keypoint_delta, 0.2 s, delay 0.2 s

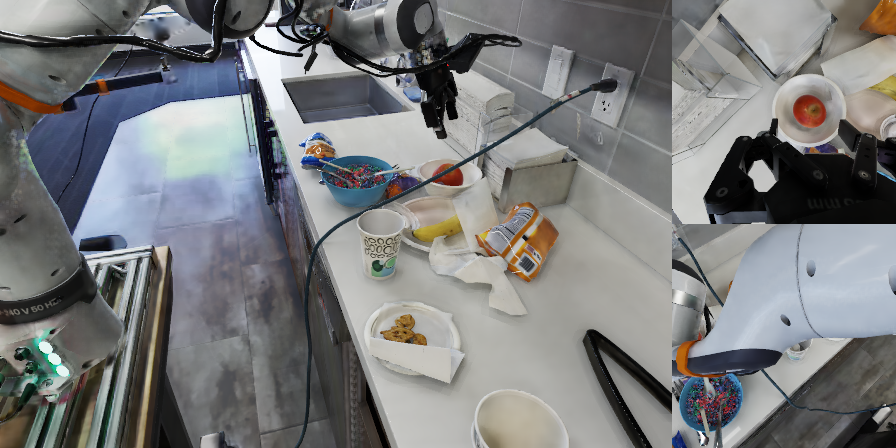R 245 397 958, 36 93 3, -46 20 -86, 81. Camera 564, -2 56 83, 100 3 0

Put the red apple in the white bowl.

R459466473491507493493500501
